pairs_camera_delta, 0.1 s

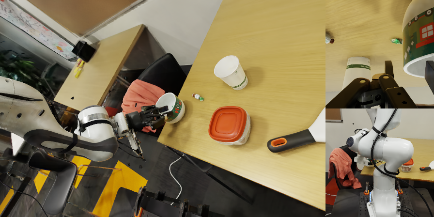R 20 11 792, 92 -29 25, -37 -49 79, 40. Camera 585, -67 -45 -59

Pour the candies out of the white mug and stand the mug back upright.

position x=+20 y=+1 z=+8 rotation rx=+0.0 ry=-0.2 rz=+1.0 grip=-4
